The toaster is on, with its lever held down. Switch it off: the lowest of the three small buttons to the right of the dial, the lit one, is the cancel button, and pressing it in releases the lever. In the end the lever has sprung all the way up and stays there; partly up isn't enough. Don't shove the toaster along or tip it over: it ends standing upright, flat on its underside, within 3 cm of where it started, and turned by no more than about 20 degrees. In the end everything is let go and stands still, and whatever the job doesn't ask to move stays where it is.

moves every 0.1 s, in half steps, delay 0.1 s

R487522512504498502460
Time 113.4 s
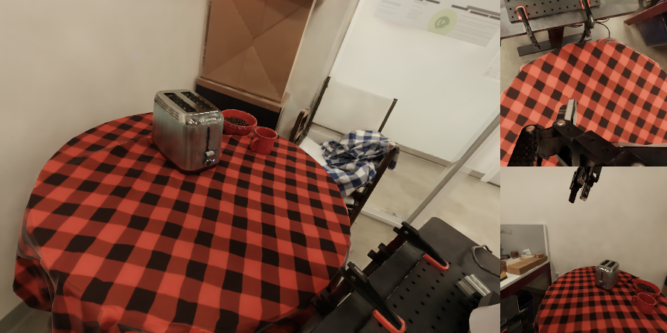C534 R552481351496594466409482461088e613408271

R472544521511496505460
R449584542519492508460
R432616554525490509460
R422636559529488511460
R421646564531486510460
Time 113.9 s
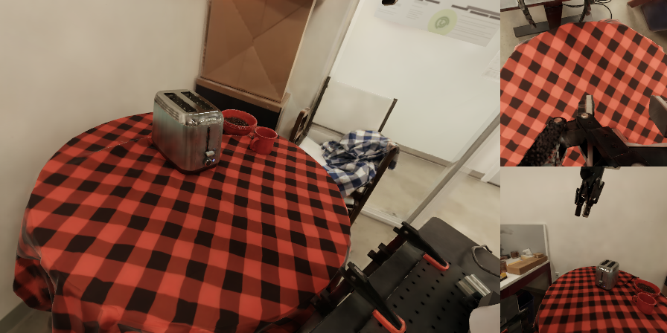C534 R543495358492597477411483457048e610408274

R423646563532486512460
R427644563534484512462
R429644563534484512470
R429644563534486512480
R429648563534486512489
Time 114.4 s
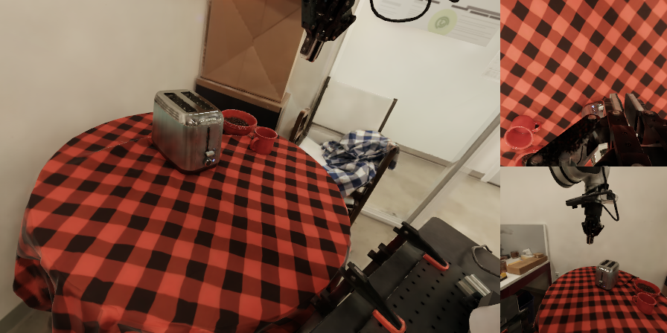C534 R530520369486599495416486448007e602409283

R429650563532486512500
R431652562532486512500
R431654562532486512500
R433658560532486512500
R433662560532486512500
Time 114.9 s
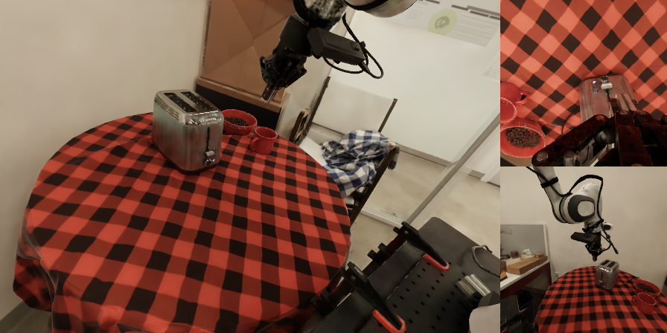C534 R518548380479597515421492439000e588416299

R438652558530488513500
R442640557526488513500
R452616556521490512500
R460596553519492510500
R467566546515494508500
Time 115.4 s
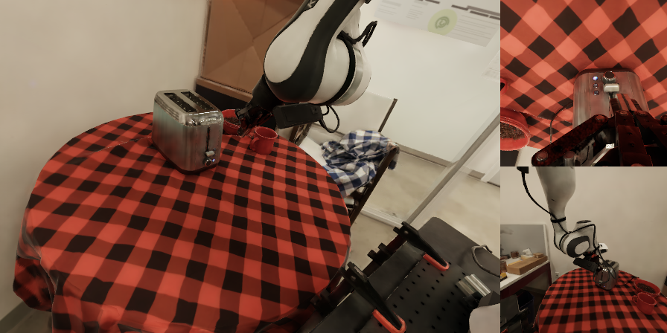C534 R509575386471592528426498433000e572432317

R472546537513496507500
R477522529509496505500
R482506522507496505500
R486496518504496504500
R490494515504496504500
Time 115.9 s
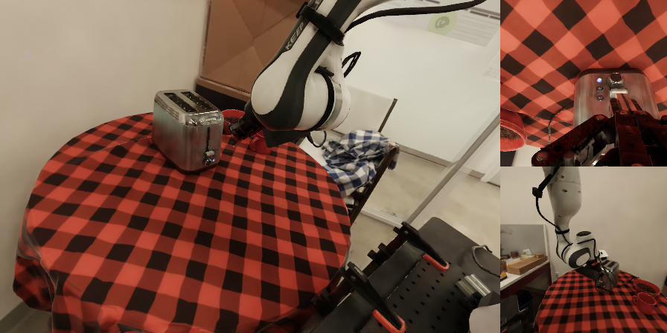C534 R507583390469589532427499432000e568441324

R491494513
R493496511
R493498509
R497500506
R496502504
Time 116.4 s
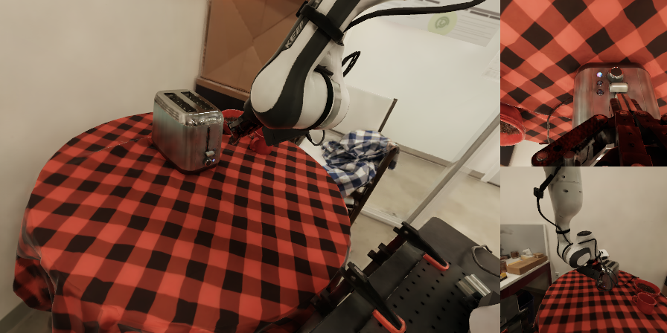C534 R506582391468589533428500431000e568441325

hold
hold
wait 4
R502516504
R505536507502502502500
R506564513
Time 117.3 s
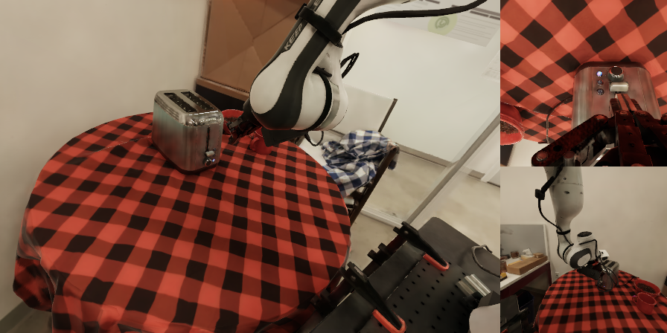C534 R505583392467588533428500431000e568443326

R506588517505502505500
R501604522505502505500
R497612525505502507500
R486610532505502507500
R476606537505502507500
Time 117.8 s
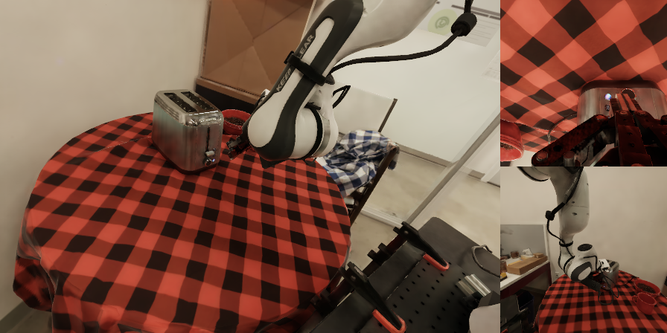C534 R507600394465587536428500431000e566457334

R467582544505502507500
R459562547505502507500
R457536545505500505500
R460520541
R466510534
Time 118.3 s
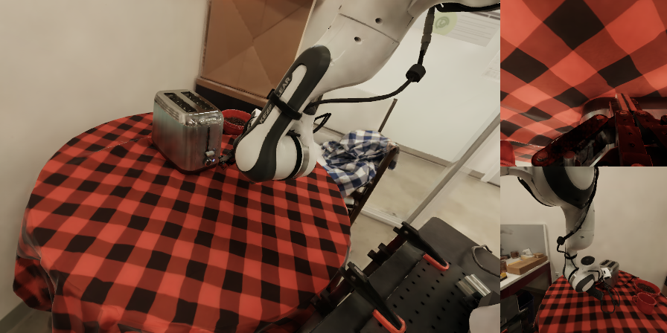C534 R502611400463585538427499431000e564471339

R471508528
R476510519
R478510515
R481512510
R481510506496498496500
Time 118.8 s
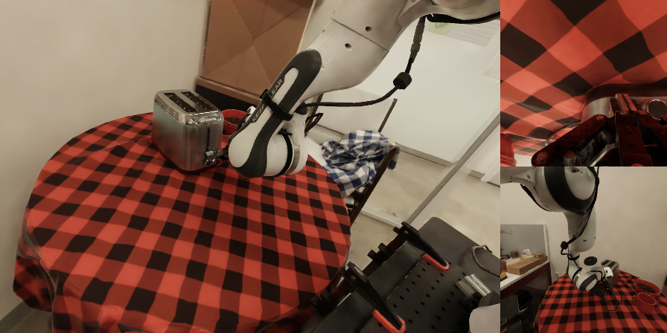C534 R498611406461583540427499432000e564475339

R486510502496498496500
R488510499496498496500
R490510497
R490510497
R490510497
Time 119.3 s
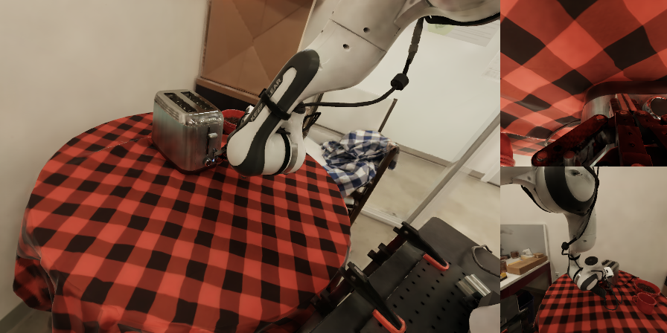C534 R498612407461583540427499432000e563475339

R490510497
R490506499
R492502501
R492500503
R493498505
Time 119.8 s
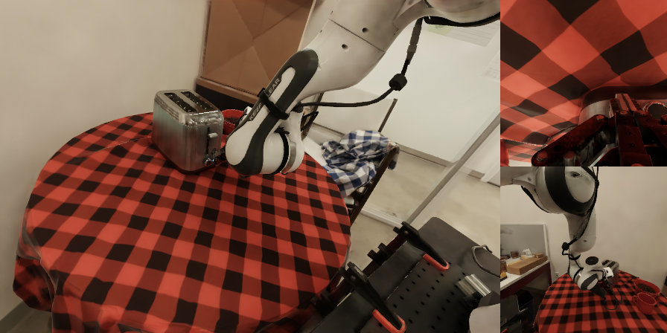C534 R497613406462584538427498431000e563476339

R495498505
R495496505
R495496505
R495496505
R495496505
R495496505
R495496505
R525486491502500500540
R558476475502500500540
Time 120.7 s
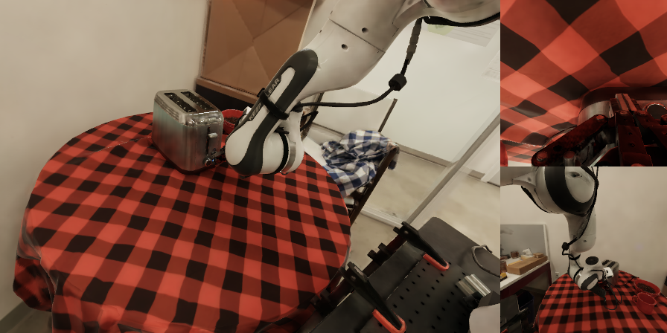C534 R497613406462585538428498431002e564475339

R584440460500500496540
R608406445495500495540
R606364441491500491540
R596332439489500491540
R575332437489500491540
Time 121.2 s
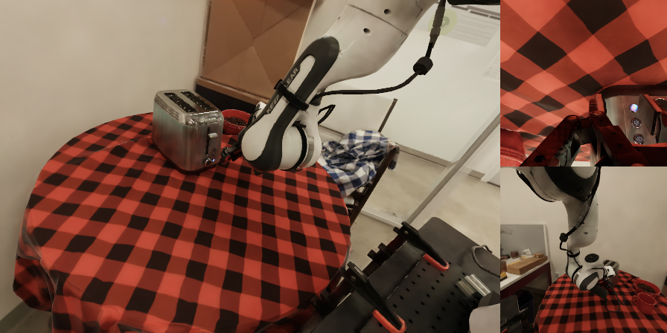C534 R507602404464585539427500431047e568463338

R563348432487500491540
R553384435487500491532
R548416442487502493524
R545452451489504495515
R541476457492506497507
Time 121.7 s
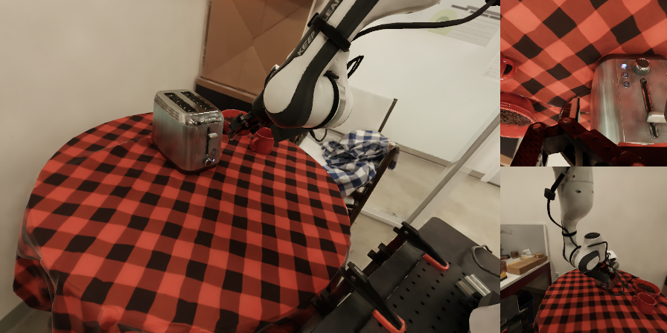C534 R510582401466587535429501430085e574443331

R538490463492506497500
R535494468492506499500
R531494472494506499500
R531492472494506499500
R527492475494504499500
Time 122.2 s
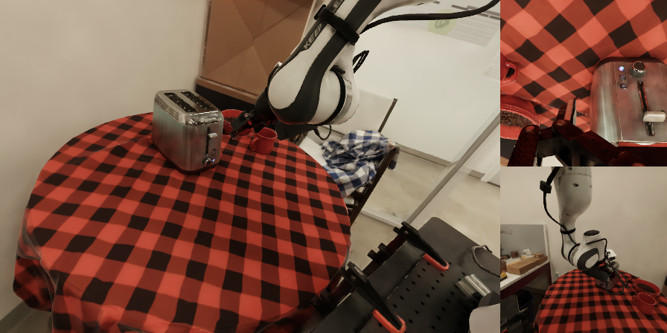C534 R513580398467588534428500430088e575440329

R520492478
R512494484
R505498491
hold
R498504500
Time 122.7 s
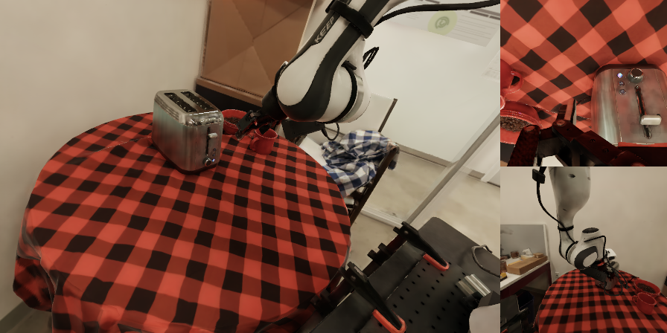C534 R516579395468589532427499431088e577438328

R496504504
R496504504
R496504504
R496504504
R496504504
R496504504
R496504504
R496504504
R496504504
R496504504
R496504504
R498504502
hold
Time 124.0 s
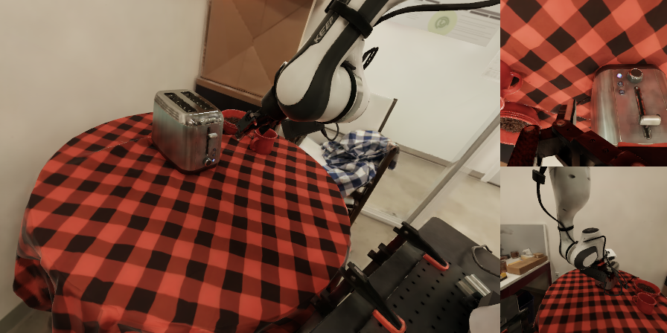C534 R515579396468589532427499431088e577438328

hold
hold
hold
hold
hold
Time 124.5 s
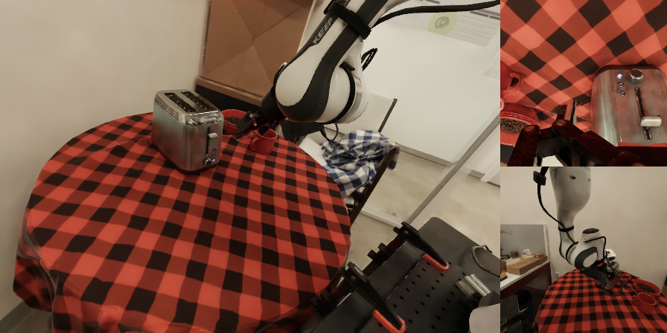C534 R515580396468589532427498431088e577438328

done
